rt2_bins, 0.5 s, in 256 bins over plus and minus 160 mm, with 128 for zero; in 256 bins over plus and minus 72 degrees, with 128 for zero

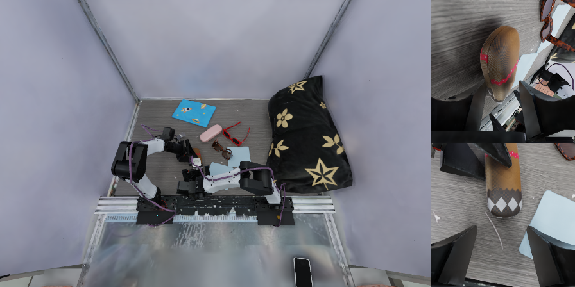R 147 95 47, 82 14 -56, 17 -99 1, 83. L 253 130 41, 12 -71 -70, 15 -68 72, 55. Camera -179 -15 954, 50 1 -87, 0 -100 -1

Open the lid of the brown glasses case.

0 128 128 128 128 128 128 19 135 127 152 171 135 128 46
